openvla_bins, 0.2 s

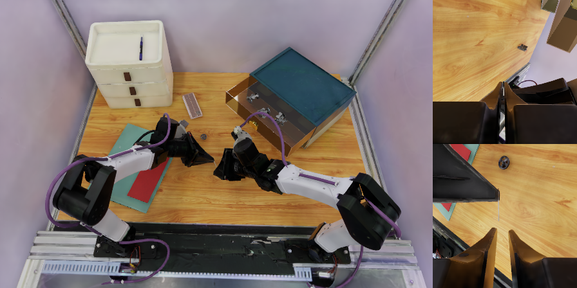R 9 93 942, -61 -9 79, 79 5 61, 17. L -22 48 962, 79 4 62, 50 -63 -59, 0. Camera 957, -1 -51 -86

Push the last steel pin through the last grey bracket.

128 128 128 128 128 128 50 129 129 128 128 128 128 0
